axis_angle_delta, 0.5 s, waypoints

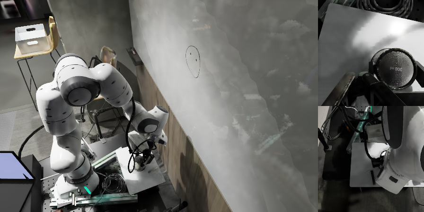R 299 -5 98, -45 -13 -89, -26 96 0, 62. Camera 153 -658 1107, 28 69 -67, 93 -38 0

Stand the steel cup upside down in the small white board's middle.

position: 0.2 0.2 0.0; rotation: 0.90 0.02 0.43 0.6; gripper: 2.1
